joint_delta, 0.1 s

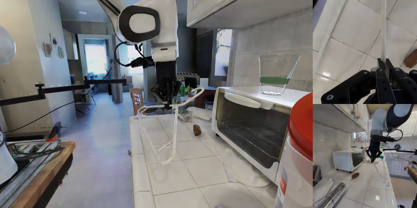R joints -32 6 43 -137 3 150 68, 517 123 142, 10 13 -99, 86 48 15, 7. Camera 380 -400 292, 17 95 -26, 98 -18 -1

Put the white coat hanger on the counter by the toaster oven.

R551654441614386420589493
